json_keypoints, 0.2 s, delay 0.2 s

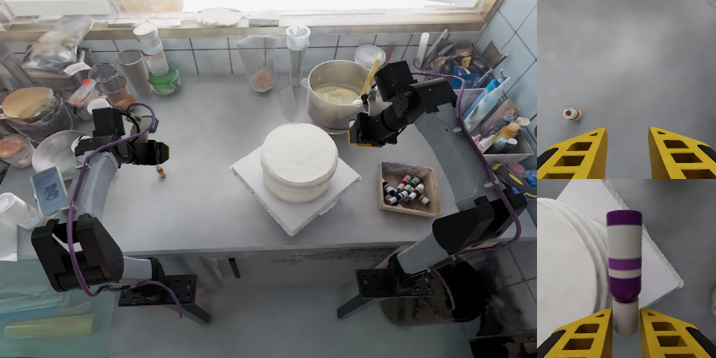R 305 -217 275, 29 29 -91, 1 -95 -30, 15. L 347 330 191, 57 -31 -76, -23 -95 22, 26. Camera -176 32 882, 52 -2 -85, -3 -100 0
{"right": {"points": [270.0, -251.9, 383.9, 305.1, -200.6, 279.8, 305.6, -234.2, 269.4]}, "left": {"points": [279.4, 367.8, 282.4, 341.8, 308.4, 195.8, 352.6, 352.2, 185.9]}}

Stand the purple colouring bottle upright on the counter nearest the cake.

{"right": {"points": [264.2, -145.5, 386.0, 306.9, -62.7, 309.8, 305.3, -77.0, 295.9]}, "left": {"points": [234.1, 324.3, 290.9, 307.5, 235.4, 246.0, 344.4, 281.7, 254.8]}}
